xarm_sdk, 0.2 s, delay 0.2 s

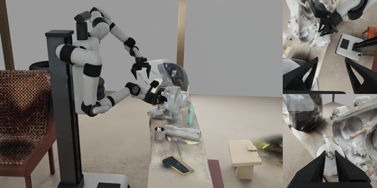R 389 190 92, 58 60 -55, 73 -69 1, 27. L 278 303 211, 21 -54 -82, -94 -35 -1, 77. Camera 509 -1747 851, -11 93 -34, 99 11 0
right.set_servo_cartesian([389.0, 189.9, 91.6, 179.1, -56.9, 47.3])
right.set_gripper_position(254)
left.set_servo_cartesian([278.1, 303.5, 211.0, -179.6, -35.1, -69.8])
left.set_gripper_position(724)

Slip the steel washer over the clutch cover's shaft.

right.set_servo_cartesian([387.5, 190.8, 83.9, 179.2, -57.2, 47.8])
right.set_gripper_position(183)
left.set_servo_cartesian([278.2, 303.5, 211.0, -179.6, -35.1, -69.8])
left.set_gripper_position(741)
